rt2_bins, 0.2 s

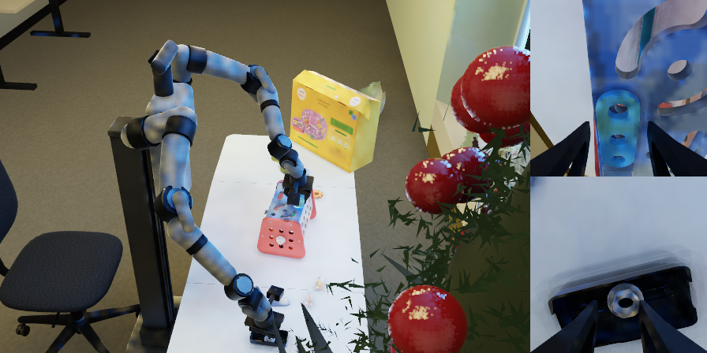R 371 -446 32, 8 26 -96, 96 -27 0, 32. L 422 34 177, 4 16 -99, -100 8 -2, 46. Camera 500 -1527 1342, -10 82 -56, 99 12 0

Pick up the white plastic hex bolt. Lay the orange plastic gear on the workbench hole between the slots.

0 129 127 147 129 128 129 158 128 128 147 126 126 127 107
